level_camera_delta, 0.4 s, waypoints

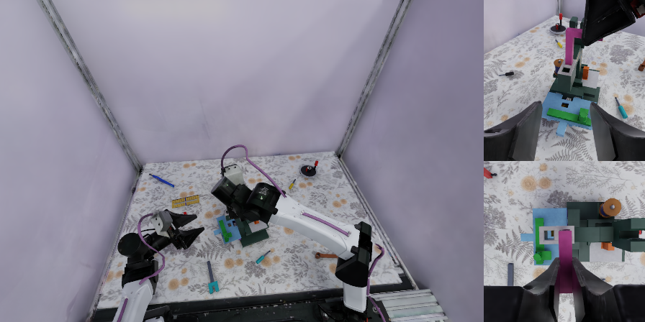R -35 629 390, -25 70 67, 94 -1 35, 12. L -162 642 340, 81 -7 58, 59 -1 -81, 51. Camera 879, -1 72 70, 100 2 0

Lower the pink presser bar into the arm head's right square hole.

R499512501499500501498 L500500500500500500501
